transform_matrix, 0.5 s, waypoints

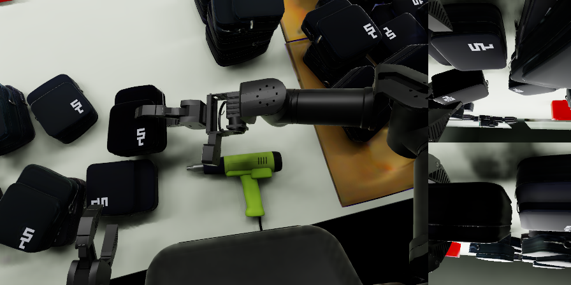R 415 154 87, 21 91 -37, 1 37 93, 69. L 189 256 121, 90 -11 -43, 43 -5 90, 106. Camera 155 8 777, 23 -3 -97, -14 -99 0
right matrix: -0.977 0.014 0.213 0.415 0.202 0.374 0.905 0.154 -0.067 0.927 -0.368 0.087; gripper: 0.069
left matrix: 0.120 0.425 0.897 0.189 0.993 -0.049 -0.110 0.256 -0.002 0.904 -0.428 0.121; gripper: 0.106

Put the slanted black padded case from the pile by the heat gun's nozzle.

right matrix: -0.977 0.017 0.211 0.411 0.202 0.376 0.905 0.157 -0.063 0.927 -0.371 0.067; gripper: 0.049
left matrix: 0.120 0.426 0.897 0.189 0.993 -0.049 -0.110 0.257 -0.003 0.903 -0.429 0.122; gripper: 0.107
